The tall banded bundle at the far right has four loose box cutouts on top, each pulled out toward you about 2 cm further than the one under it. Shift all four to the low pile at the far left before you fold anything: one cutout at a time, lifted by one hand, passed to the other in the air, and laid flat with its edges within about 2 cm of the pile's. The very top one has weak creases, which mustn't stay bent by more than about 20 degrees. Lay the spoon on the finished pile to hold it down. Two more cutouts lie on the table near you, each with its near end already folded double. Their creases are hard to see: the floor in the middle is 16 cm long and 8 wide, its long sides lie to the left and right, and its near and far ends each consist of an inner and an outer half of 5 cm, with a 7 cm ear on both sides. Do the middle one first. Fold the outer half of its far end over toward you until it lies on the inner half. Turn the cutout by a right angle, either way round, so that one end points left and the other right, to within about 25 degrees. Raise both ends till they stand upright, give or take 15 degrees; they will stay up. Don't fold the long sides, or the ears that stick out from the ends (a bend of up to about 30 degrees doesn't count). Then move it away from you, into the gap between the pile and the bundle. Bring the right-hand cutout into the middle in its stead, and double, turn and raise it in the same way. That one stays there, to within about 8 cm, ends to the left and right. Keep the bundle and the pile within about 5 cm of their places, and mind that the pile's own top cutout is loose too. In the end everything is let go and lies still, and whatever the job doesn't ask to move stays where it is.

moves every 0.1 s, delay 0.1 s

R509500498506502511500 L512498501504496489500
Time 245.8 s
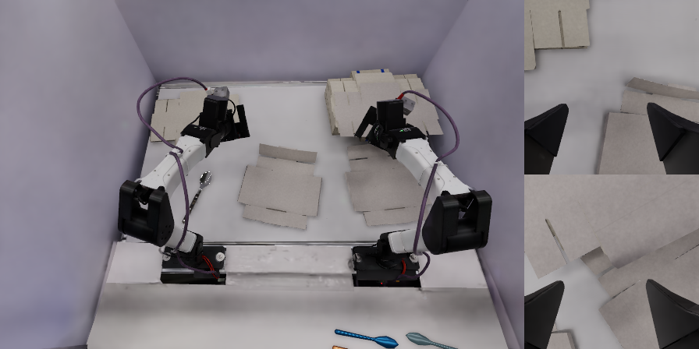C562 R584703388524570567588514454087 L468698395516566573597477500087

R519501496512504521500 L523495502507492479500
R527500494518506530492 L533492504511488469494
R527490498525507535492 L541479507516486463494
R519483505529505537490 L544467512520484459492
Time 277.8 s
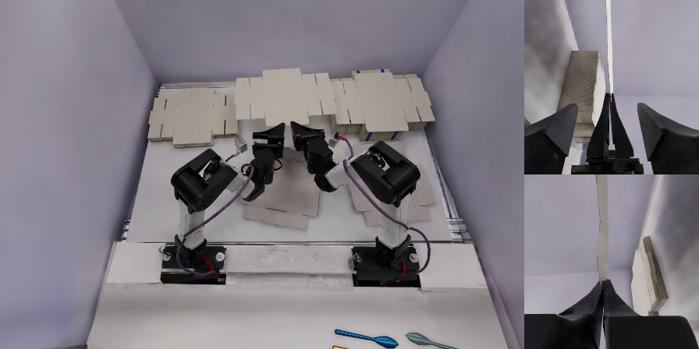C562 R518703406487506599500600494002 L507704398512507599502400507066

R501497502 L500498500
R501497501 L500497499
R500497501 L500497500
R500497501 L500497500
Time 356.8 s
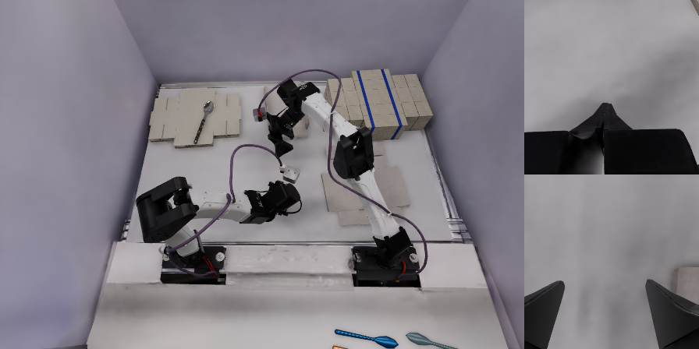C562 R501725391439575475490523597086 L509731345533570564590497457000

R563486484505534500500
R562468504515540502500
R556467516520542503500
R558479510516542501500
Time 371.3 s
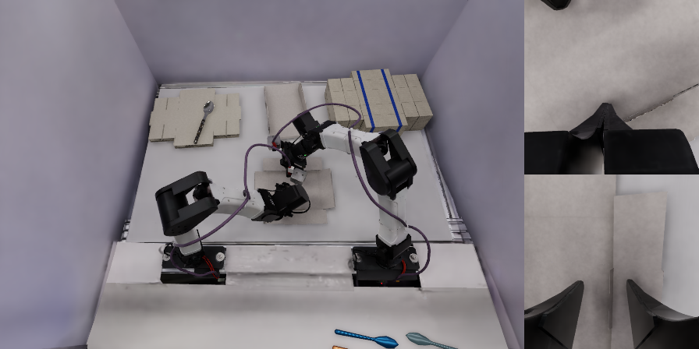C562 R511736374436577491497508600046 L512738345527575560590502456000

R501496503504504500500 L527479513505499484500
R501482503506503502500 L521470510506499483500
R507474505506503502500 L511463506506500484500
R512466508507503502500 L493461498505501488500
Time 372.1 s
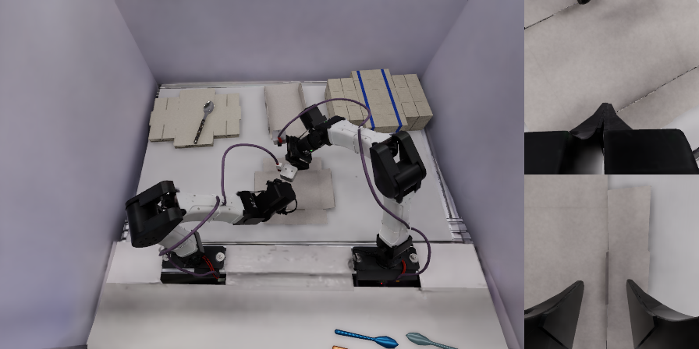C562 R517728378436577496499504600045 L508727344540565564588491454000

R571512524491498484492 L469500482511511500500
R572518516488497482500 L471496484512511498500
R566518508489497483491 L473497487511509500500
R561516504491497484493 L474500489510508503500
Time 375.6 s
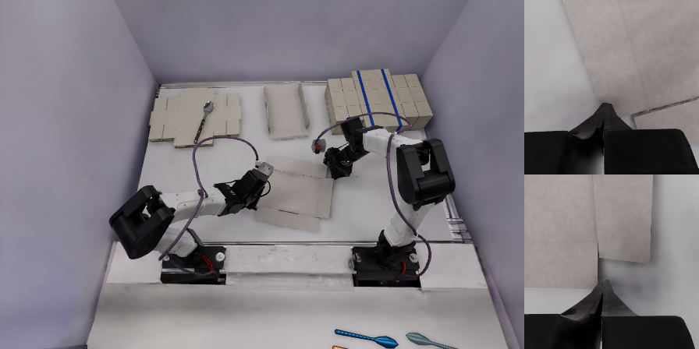C562 R554738365452588501531516594000 L483737352523581554588507453000

R499500473499545502500 L502502534491503492500
R494501472499545502500 L505501534493504491500
R489501470499545502500 L508501535494505491500
R484501470499545503500 L514500537495505490500
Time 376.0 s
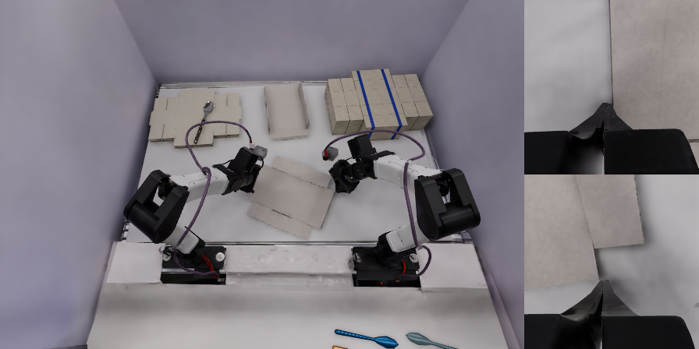C562 R555738352456588519564516576000 L480738364523585548590500457000

R482500473501545503500 L517499538495505489500
R478499477504543505500 L521499537495504489500
R475498478506541505500 L523499535495503489500
R471497480509536507500 L529499532496503491500
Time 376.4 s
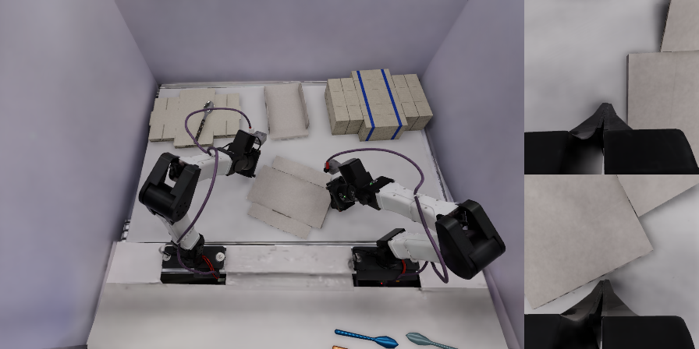C562 R548738339463587532583516553000 L482738378528585545590492458000

R468496481511532508500 L533501529496503492500
R471498483511524506500 L532501521496503494500
R475500486510518505500 L530501515496503495500
R488492493508512506500 L518490504498502494500
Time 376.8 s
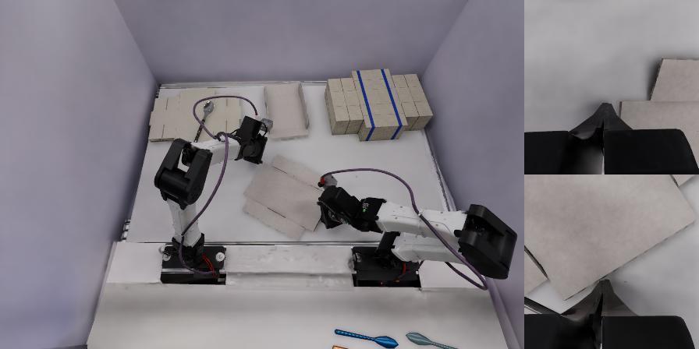C562 R539738328466583544590515541000 L489738391531584545590489458000

R500486497506507506500 L509478498501501492500
R507477507503505508514 L510471486502495488500
R509472513501505508510 L514463478503489484500
R511482530492508500533 L525467461501483480500
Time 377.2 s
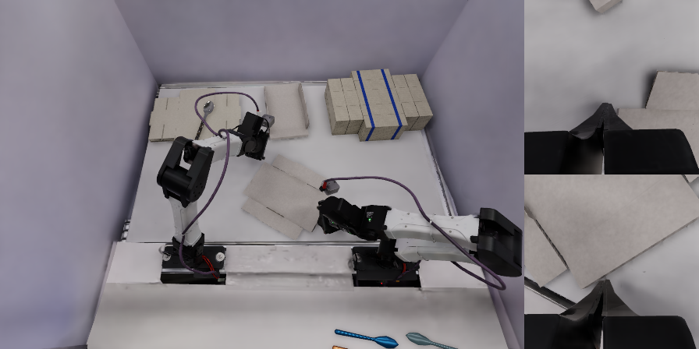C562 R537732325460577550590522539006 L491735392533582546591487460000

R509491542485509494522 L535476450499478478500
R506493553480511490540 L542487441497477478500
R504496555477511489526 L543493439495476478500
R502495554479510492540 L538494444496478479500
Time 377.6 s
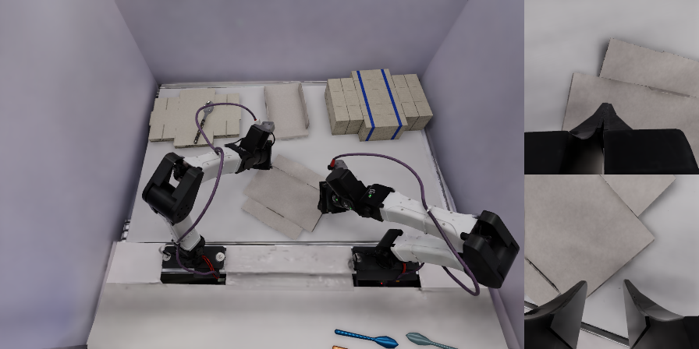C562 R542729341475587542596519518056 L501729374536578551593472477000

R500492557482511494527 L534493449497480480500
R495501547489509496523 L525501464498486486500
R492511536493506498507 L517510476497492492500
R491520517497503499500 L508517489497495496500
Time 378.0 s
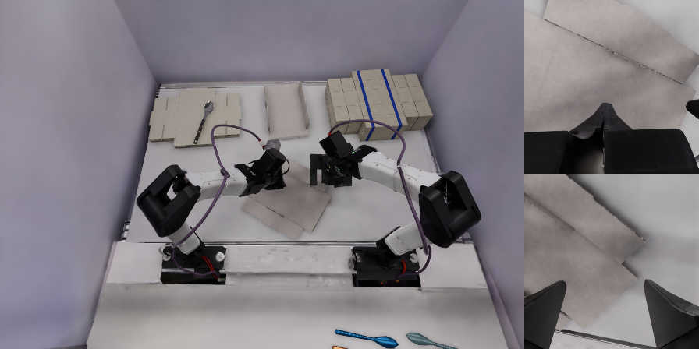C562 R541728357483593532599516504085 L511729360539575553591461488000

R491522511 L502524494496497500500
R489518511 L499526494496498502500
R492517509501501501500 L498524493496499502500
R494518506 L499518494497500501500
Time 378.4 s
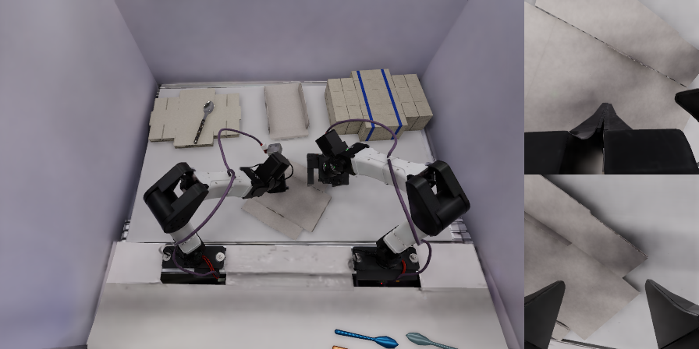C562 R540732358483594531599516504085 L510734360536577552592463492000

R495518504 L501516495
R495518504 L501515495497500500500
R495517503 L501515495497500500500
R495515503499502499500 L501512494
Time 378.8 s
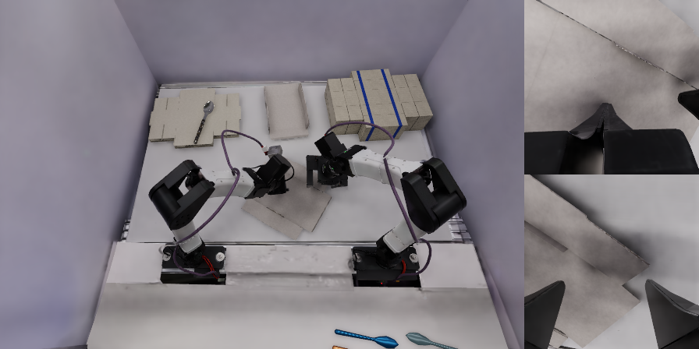C562 R540735359484594530599516504085 L510737360534579551593465493000

R495513502 L502509495
R496511502 L503506495
R496508503 L503506495
R497508504 L503506495
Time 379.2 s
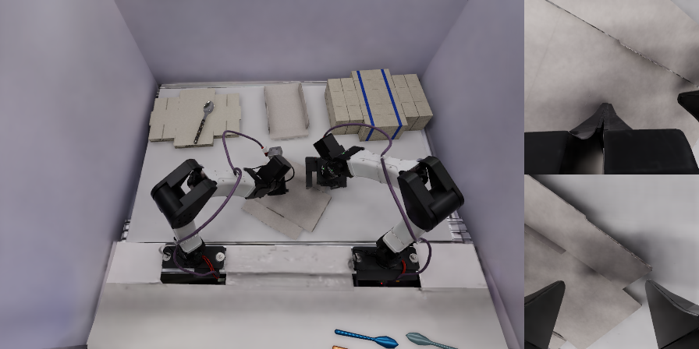C562 R540737358484594530599516505085 L510738360533580550594466493000

R497508503 L503506495
R497508503 L503506496
R498507503 L502506496
R499504503 L502506496
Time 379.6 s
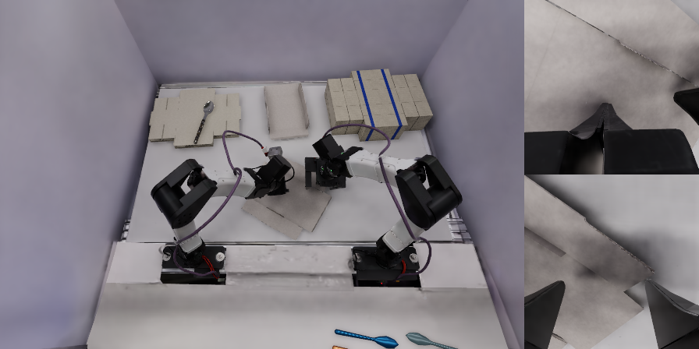C562 R539738358484594529599516504085 L510738360533580550594466493000

R499502503 L502505496
R499502503 L502505496
R499502503 L502505496
R499502503 L502505496
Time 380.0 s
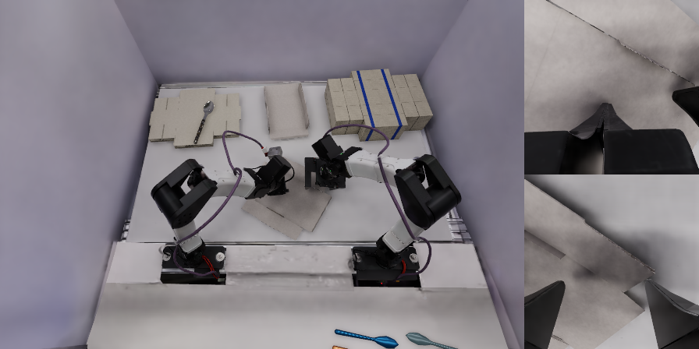C562 R539738358485594530599515502085 L510739360533580551594466493000

R499502503 L502505496
R499502503 L502505496
R499502503 L502505496
R499502503 L502505496
R499502503 L502505496
R499502503 L502505496
R503500500 L502505496
R507498498 L502505496
R508488497503498502500 L502505496
R509478496506497504500 L502505496
R513473496508489505489 L502505496
R515470500509482506489 L502505496
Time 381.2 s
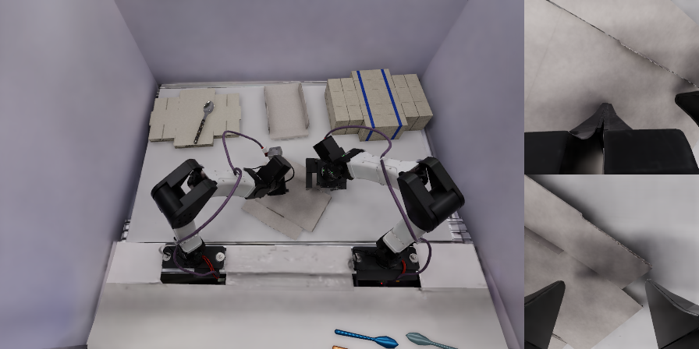C562 R540737357483593532599516503084 L510739360533580551594465493000

R520478503508470505475 L502505496
R523488501506461503483 L502505496
R524495499505454501471 L502505496
R523496497506449501482 L502505496
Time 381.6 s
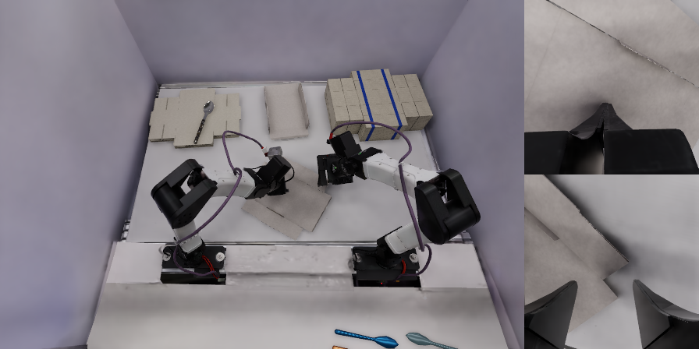C562 R547732360474590534595519523057 L510739360533580551594465493000

R522495495506447501471 L502505496
R522496494506445502482 L502505496
R515498493505451502474 L502505496
R508498494505456503485 L502505496
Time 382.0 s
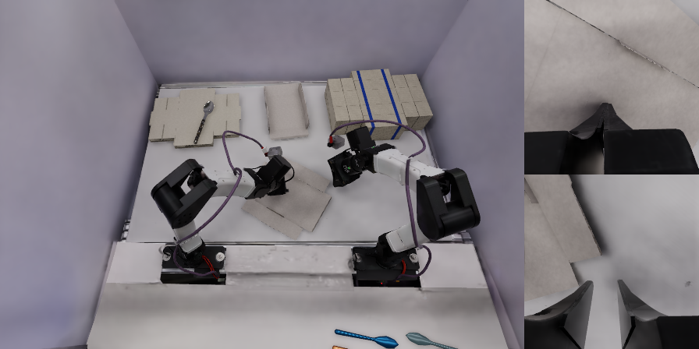C562 R556733360463590523578517560024 L510739360533580551594465494000

R494500490504468504484 L502505496
R486503488503478505493 L502505496
R483504488502487505491 L502505496
R483507487500491504500 L502505496
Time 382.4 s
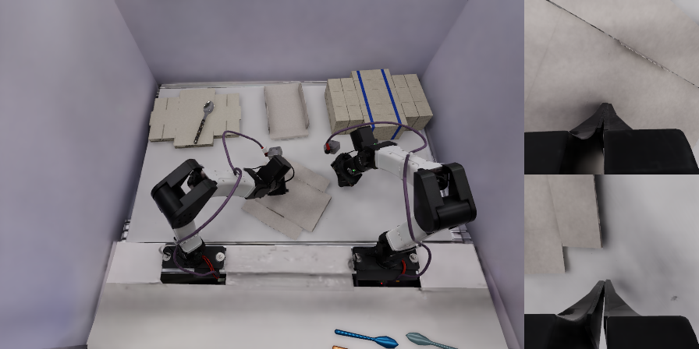C562 R557735359458589515559515579001 L510739360533580551594465494000

R485507489500494504500 L502505496
R487505493500496504500 L502505496
R491503494500497504500 L502505496
R492501495499498504500 L502505496
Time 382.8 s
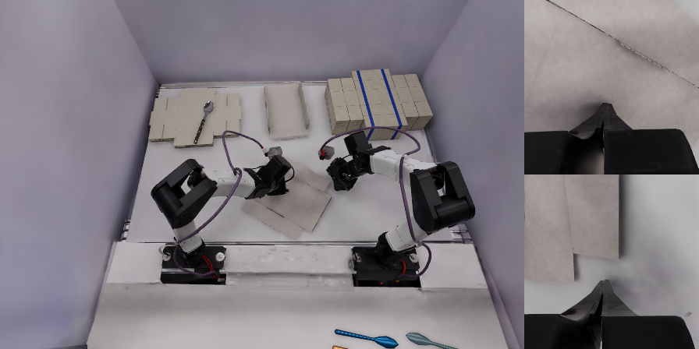C562 R554738356456589513555514582000 L510739360533580551594465494000

R494499495499498504500 L502505496
R495498495499499503500 L502505496
R495497494499499503500 L502505496
R495497494498499503500 L502505496
